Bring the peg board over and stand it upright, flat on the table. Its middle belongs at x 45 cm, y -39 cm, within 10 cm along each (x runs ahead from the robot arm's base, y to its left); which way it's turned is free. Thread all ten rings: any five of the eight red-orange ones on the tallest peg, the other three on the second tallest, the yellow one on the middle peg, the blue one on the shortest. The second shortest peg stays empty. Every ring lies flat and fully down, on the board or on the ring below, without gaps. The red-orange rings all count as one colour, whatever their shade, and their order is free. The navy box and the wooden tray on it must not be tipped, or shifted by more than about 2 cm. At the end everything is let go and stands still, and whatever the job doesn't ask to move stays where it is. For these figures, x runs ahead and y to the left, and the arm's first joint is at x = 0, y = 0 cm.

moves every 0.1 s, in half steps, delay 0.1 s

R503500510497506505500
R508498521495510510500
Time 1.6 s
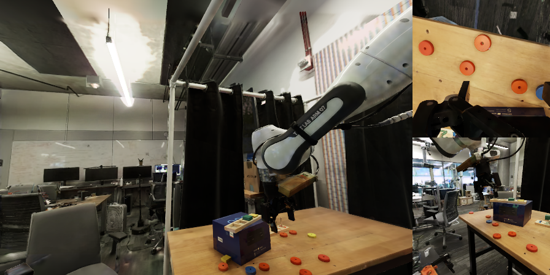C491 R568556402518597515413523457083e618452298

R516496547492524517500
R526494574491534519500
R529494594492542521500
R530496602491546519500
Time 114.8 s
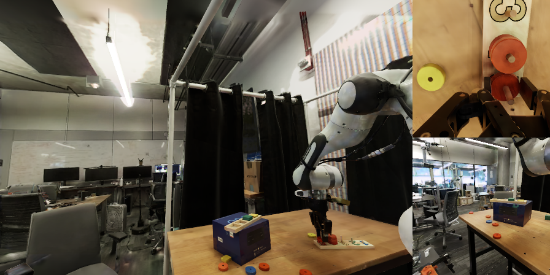C491 R628588450500600500490500401036e622459350

R501508498
R501508498
R501506498
R501506498500500500518
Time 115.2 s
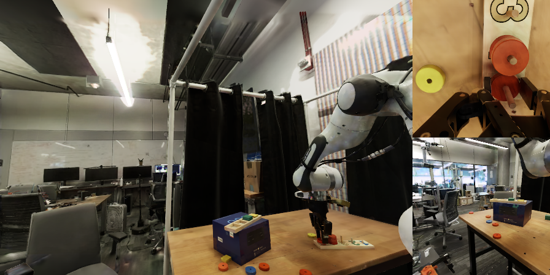C491 R628589450500600500490500401036e622459351

R501504498500500500518
R503502497500500500518
R503502495500500500512
R503502495
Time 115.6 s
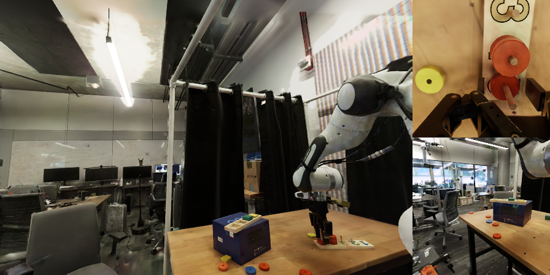C491 R628589451500600500490500401052e622459351

R501502496
hold
hold
hold
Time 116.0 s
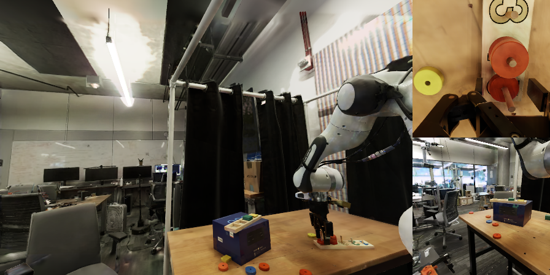C491 R628590450500600500490500401053e622459351

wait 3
R500486500
R500472500
R484456488
R469440478
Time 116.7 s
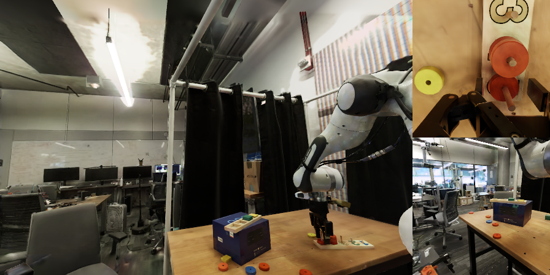C491 R628588451500600501490501401053e621459350

R444448458
R424460441
R415474431494502502500
R412484426494504502500
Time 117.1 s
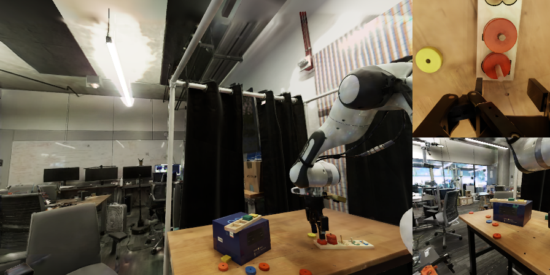C491 R620583447501600502491502400053e618456344

R414488425494504502500
R414490427
R438490443
R443490440
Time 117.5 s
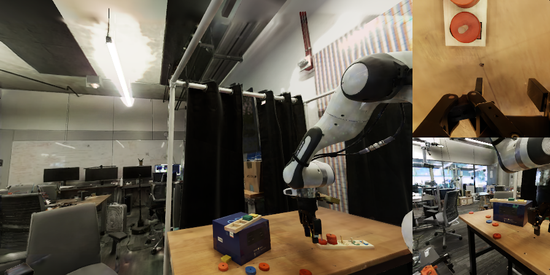C491 R608583438501600500491500400053e615454338

R442490436
R435490427
R448490444
R451490437
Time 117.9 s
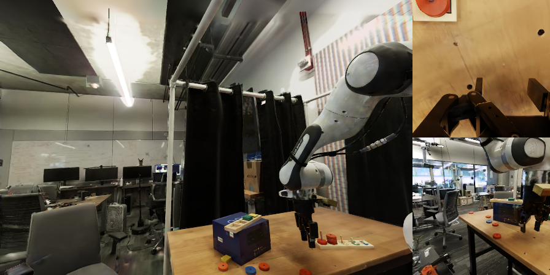C491 R599583429500600499491499400053e612452332

R451490433
R446490422
R456490436
R459488439
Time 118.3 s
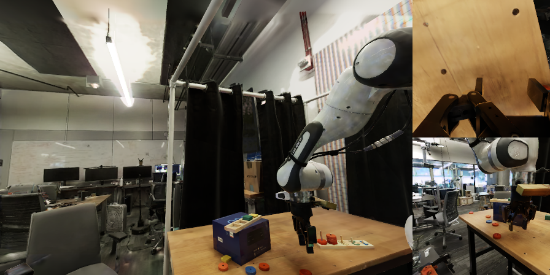C491 R594583422500600498491498400053e611451326

R465488445
R467490449
R468492455
R472492460
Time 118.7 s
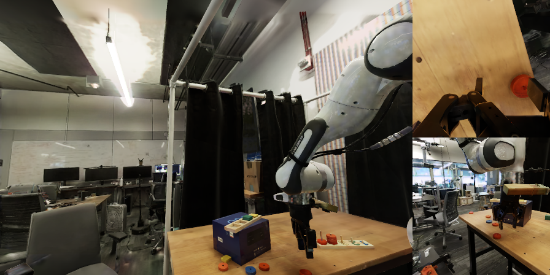C491 R589583414500600498491498400053e609451319

R477492469
R480490475
R481490478
R482492480
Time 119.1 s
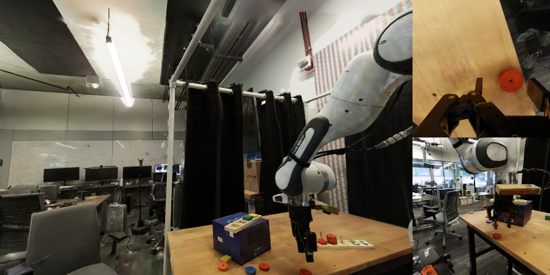C491 R586583409500600499491499400053e609451315

R482492480
R480492481
R483492484
R486492489
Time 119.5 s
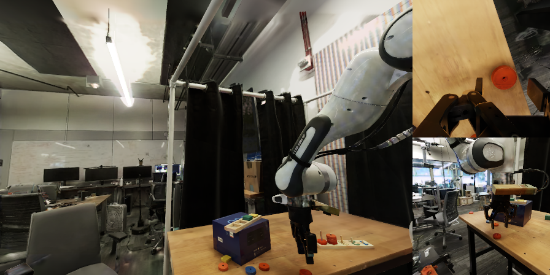C491 R585583407500600499491499400053e609451313

R490492493
R491492496
R491492496
R493492498
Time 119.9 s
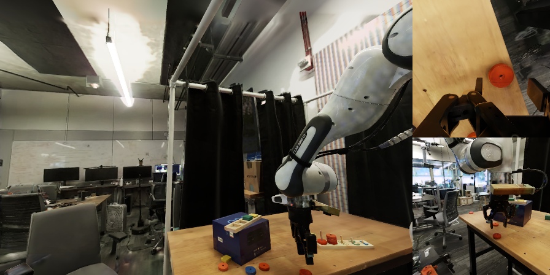C491 R583583406500600499490499400053e608451312

R498494499
hold
hold
R504502501
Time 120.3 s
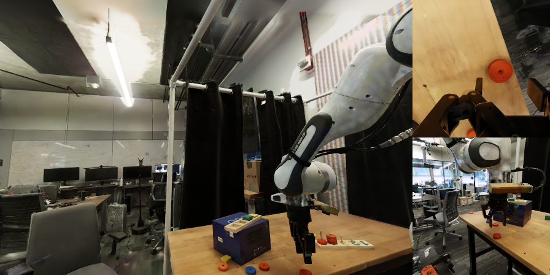C491 R583582406500600500490500401053e608451311

R504502501
hold
hold
hold
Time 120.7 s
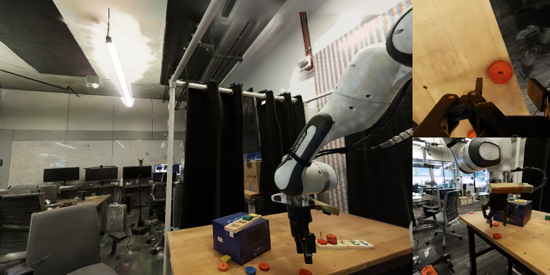C491 R583582406500600500489500401053e608451311

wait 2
R498508501
R498516501
R500530500
R499542502
R499544504
R500542506
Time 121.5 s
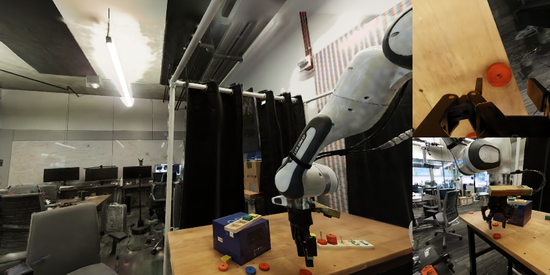C491 R583585405500600499489499401053e608451312

R500536508
R500532508
R500528508
R500522508
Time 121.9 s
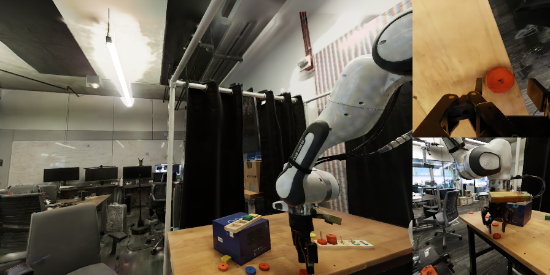C491 R583590405499600498489498401053e608451317

R500522508
R502522508
R502520508
R502518508
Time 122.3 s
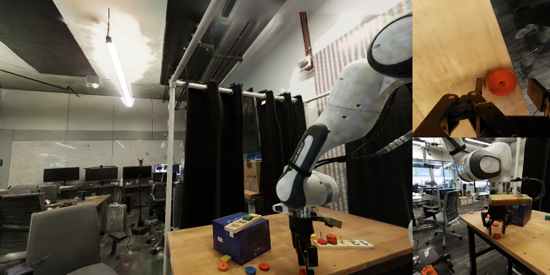C491 R583591405499600498489498401053e608451319

R502514508
R502510508
R502508508
R502508508
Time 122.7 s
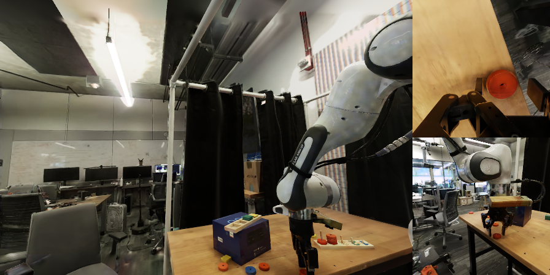C491 R583592405499600499489499401053e608451321

R502506506
R501506504
hold
hold
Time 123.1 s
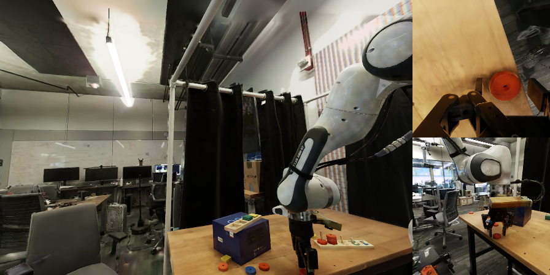C491 R583593406500600499490499401053e608451321

hold
hold
hold
R500498500502500499460
R500498500502500499460
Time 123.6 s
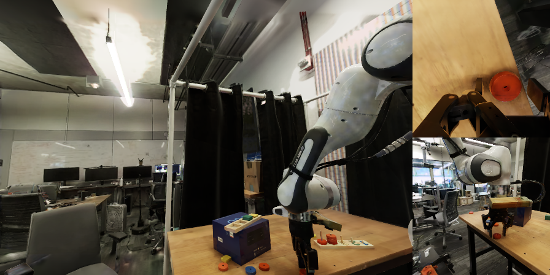C491 R583594406500600500490500401051e608451322

R500498500500500500460
R499498498500500500460
R499498498500500500464
R499498498500500500464
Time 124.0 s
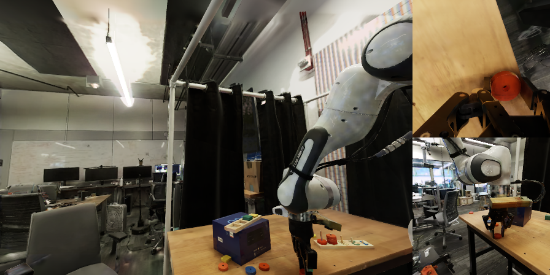C491 R583593406500600500490500401036e608451322

R499498498500500500464
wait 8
R499488498
R499476498
R510456507
R521438515
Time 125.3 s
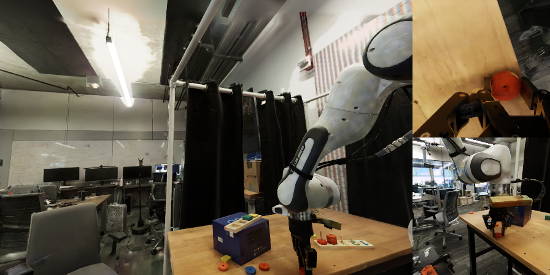C491 R583592407500600501490501401036e608451320

R539438534
R554444551
R560458556
R568472563494494502490
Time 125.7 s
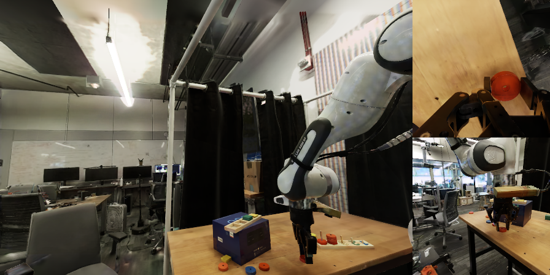C491 R589583412500600502487502401036e609451316

R571480567494494502490
R573484572494494502490
R574488576494494500490
R575492578492494500490
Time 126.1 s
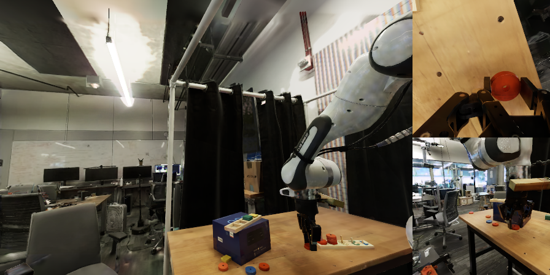C491 R599578421500600503487504401036e611451319

R573494579492494500490
R573494581492494502490
R575496580492494502490
R577496580492494502490
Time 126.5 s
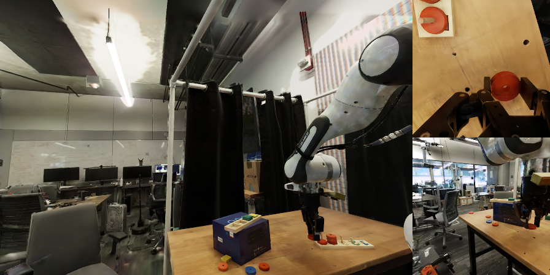C491 R609575431500600503487503401036e613451325

R577498580492494500490
R572500575492494500490
R563504567492494500490
R554508557492494502490
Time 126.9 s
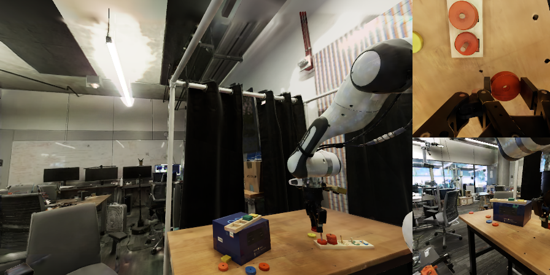C491 R619572441501600503487503401036e615452332

R547516547492494502490
R540520538492494500490
R537524533494494500490
R533524528494494500490
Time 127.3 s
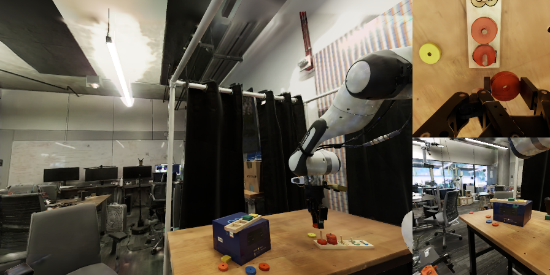C491 R623572446500600503487503401036e617454337

R530522525494494502490
R529522521494494502490
R528524519494494502490
R526528517494494502490
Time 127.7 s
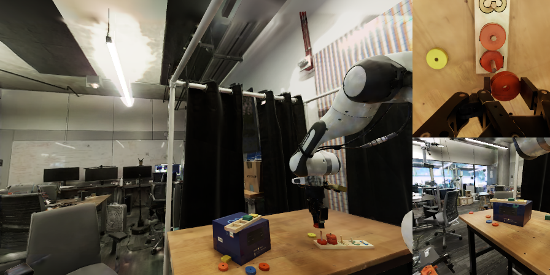C491 R625573448500600503487503401036e618454340

R523528514494494500490
R518526513494494500490
R518522511494494500490
R515518510496494501490
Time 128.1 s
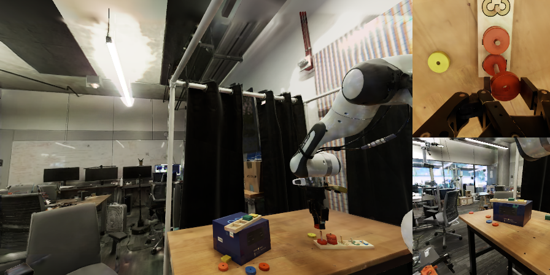C491 R626574449500600502487502401036e618455341

R515516508496494501490
R515516508496494501490
R514516506496496501490
R510512505
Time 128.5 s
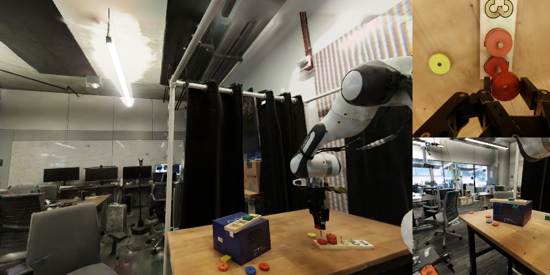C491 R627575450500600502489502401036e619456343

R505508503
hold
R498496499
R497494497
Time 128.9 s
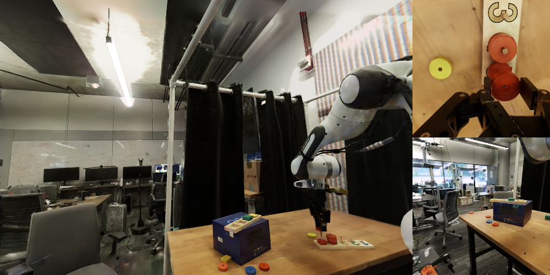C491 R628577451500600500490500401036e620456345

R497496497
R496496495
R496498495
R496498495
R496498495
R496498495
R496498495
R496498495
R496498495
R499500496
R499500496
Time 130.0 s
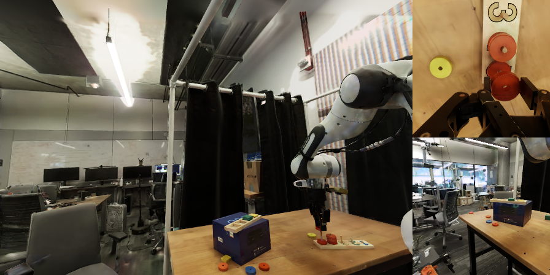C491 R628576450500600500490500400036e619456344

hold
hold
hold
hold
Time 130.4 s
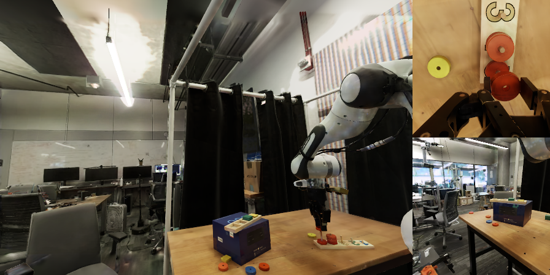C491 R628576450500600500490500400036e619456344

hold
R499504504
R497506505
R497508505
R497510505
R500510506
R500508506
R500508508
R500508508
R500508508
R500508508
R500508508
R500506508
R500504508
R500502506
R499498504
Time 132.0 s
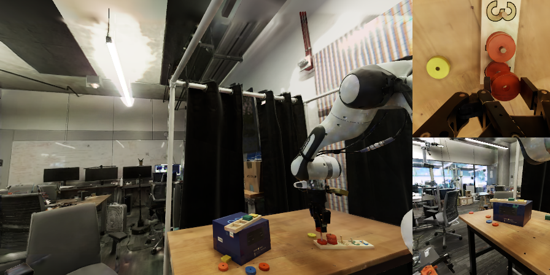C491 R628578450500600500490500400036e619456345

R501498504
R501496502
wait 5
R499504498
R499510498
R499510498
R499508498
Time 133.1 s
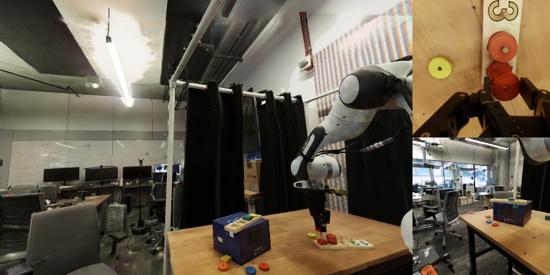C491 R628578451500600500490500401036e619457345

R500506500
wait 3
R502512501
R502524501
R502536499
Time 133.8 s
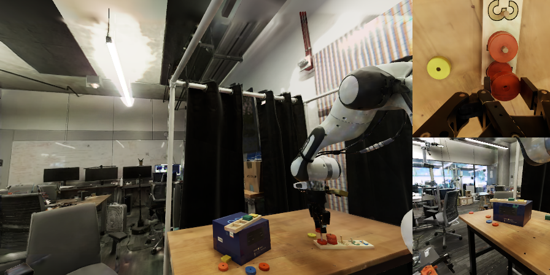C491 R628579451500600500490500401036e620457346

R502544499
R501540498
R503532495
R503522495
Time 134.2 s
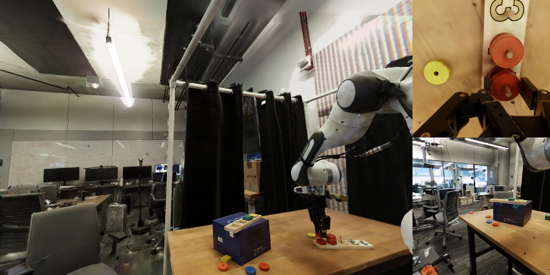C491 R628585451499600500490500401036e620458349

R505514494
R504508493
R504508493
R504506493
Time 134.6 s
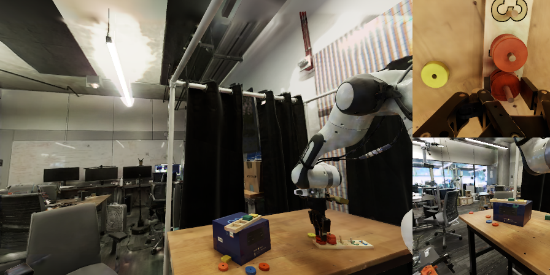C491 R627586451499600500490500401036e621459350

R504504493
R504504493499500498518
R504502493499500498518
R504502493499500498518
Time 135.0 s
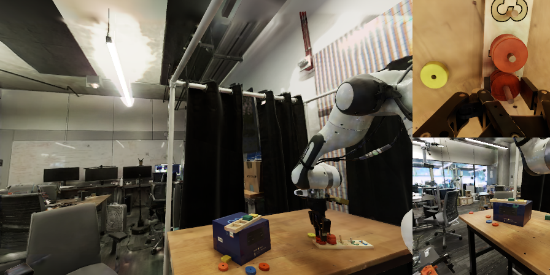C491 R628587451499600500489500401039e621459351

R503500495499498498512
R503500497
hold
hold
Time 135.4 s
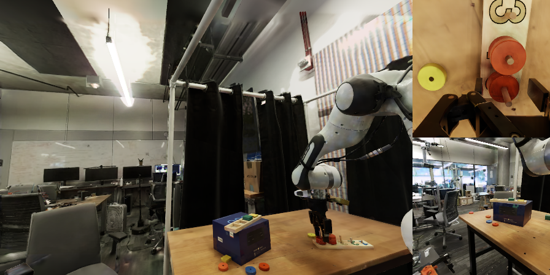C491 R628588451500600500490500401054e620459350

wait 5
R497486497
R494476495
R470464484501504502500
R446456472499508504500
R421466456500512506500
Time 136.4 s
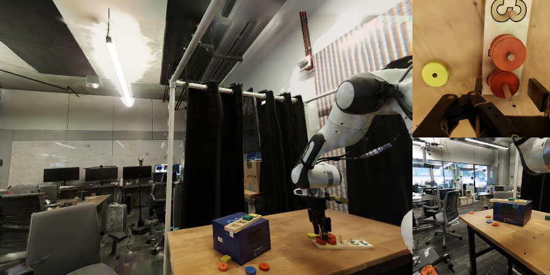C491 R626584451500600501489501401054e619458348

R405476446498514509500
R399486440496516509500
R423490451498512509500
R426494455498512509500
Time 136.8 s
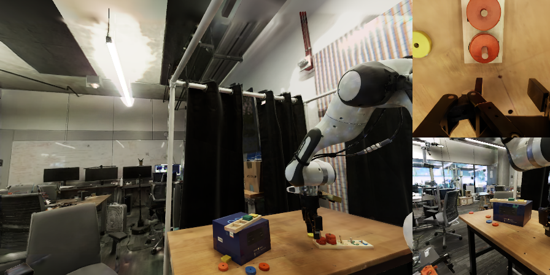C491 R613582445498600501484501401054e616455343

R423494458500514508500
R412496457501516510500
R425496465502514508500
R423496464502514508500
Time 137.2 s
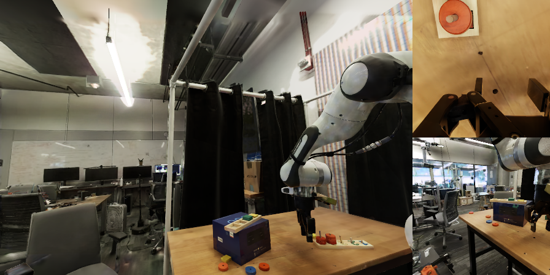C491 R603582439496600501479500402054e614454338

R420494461502514508500
R411494457503516510500
R427494465502512508500
R427494463502512508500
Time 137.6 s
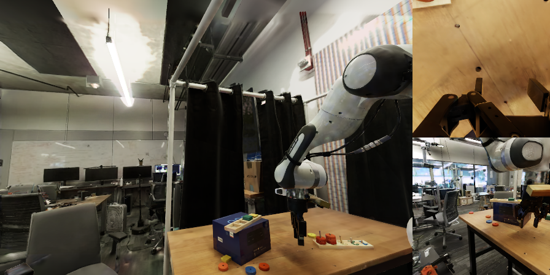C491 R593582435494600502475500403054e612453335

R422494462503514510500
R413494459503516510500
R427494465502512508500
R427494463502512508500
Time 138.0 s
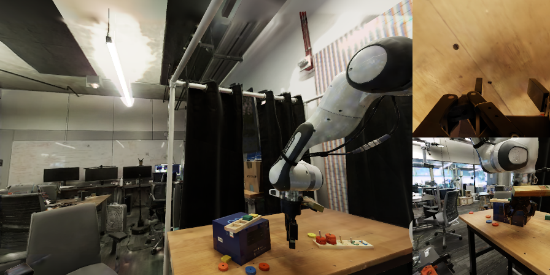C491 R581583429491600503469500405054e610452331

R422494462502514508500
R413494459502516508500
R427494465502514508500
R432494466502512508500
